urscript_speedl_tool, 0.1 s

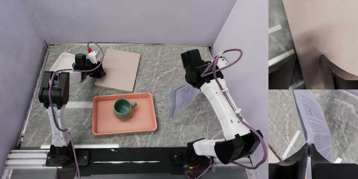R 305 681 487, 55 62 56, 54 24 -80, 8. L -191 935 702, 50 55 67, 87 -26 -43, 53. Camera 966, 2 85 52, 100 -2 0

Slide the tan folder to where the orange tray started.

speedl(in_tool([0.000, 0.000, 0.000, 0.00, 0.00, 0.00]), a=5) # right
rq_move(255) # right
speedl(in_tool([-0.002, 0.002, -0.002, 0.00, 0.00, 0.00]), a=5) # left
rq_move(95) # left
